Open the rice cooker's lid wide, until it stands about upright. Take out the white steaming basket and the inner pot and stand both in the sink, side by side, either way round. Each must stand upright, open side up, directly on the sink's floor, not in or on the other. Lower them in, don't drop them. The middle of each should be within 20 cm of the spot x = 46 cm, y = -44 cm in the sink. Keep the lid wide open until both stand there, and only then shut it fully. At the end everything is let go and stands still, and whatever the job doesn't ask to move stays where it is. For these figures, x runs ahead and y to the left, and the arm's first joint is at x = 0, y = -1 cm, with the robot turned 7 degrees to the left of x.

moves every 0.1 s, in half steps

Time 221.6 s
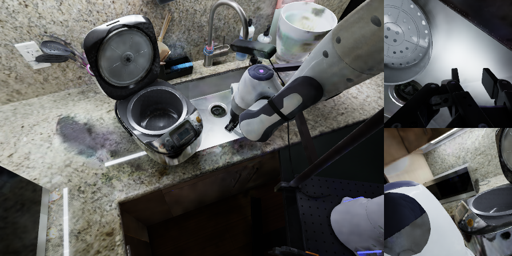C558 R542684366496599511437506422032e595534304

R454350451506504500500
R454350459
R452352467
R440356469501502498500
R428358476
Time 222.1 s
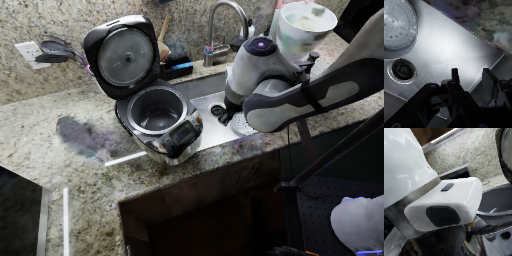C558 R532656357496599511437506423032e608523291

R407368482501498498500
R391378488501498498500
R390406492501498496500
R389432493499498496500
R391452494497498497500
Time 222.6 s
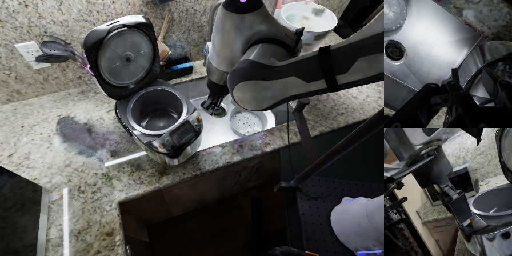C558 R517634352496599509439505421032e612522287

R410476500
R406490501497500495500
R398496498497498495500
R384496496
R398500498499498498500
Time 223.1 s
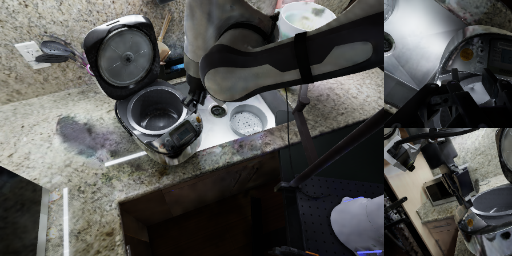C558 R503629349496600507441503419032e604524288

R395508495499498498500
R391512494497498497500
R381514491497498497500
R397516494
R394522493497498495500
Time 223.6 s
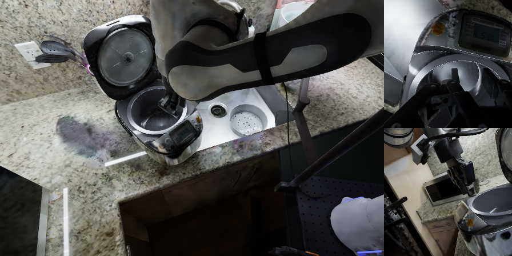C558 R489628346497600504443502418032e594529290

R392526492497498495500
R382526489497496497500
R395526493
R394530491499498498500
R390532490497498497500
